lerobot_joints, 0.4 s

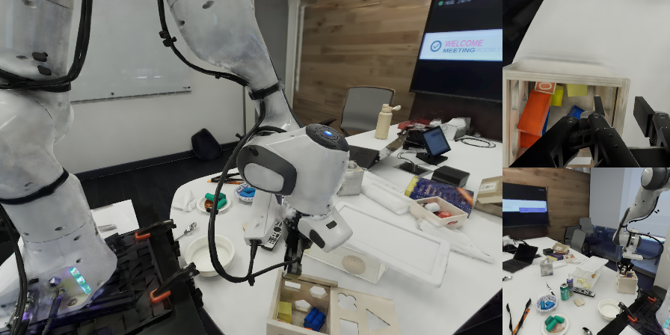R joints -16 23 -12 -138 30 152 -14, 407 -212 174, 0 18 -98, 66 74 14, 35. Camera 124 -517 628, 47 77 -43, 85 -52 -1
{"j1.pos": -16.1, "j2.pos": 22.8, "j3.pos": -12.3, "j4.pos": -138.0, "j5.pos": 29.7, "j6.pos": 152.4, "j7.pos": -14.4, "grip.pos": 40}

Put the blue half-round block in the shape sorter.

{"j1.pos": -7.6, "j2.pos": 22.0, "j3.pos": -11.4, "j4.pos": -138.1, "j5.pos": 25.0, "j6.pos": 151.8, "j7.pos": -8.0, "grip.pos": 40}
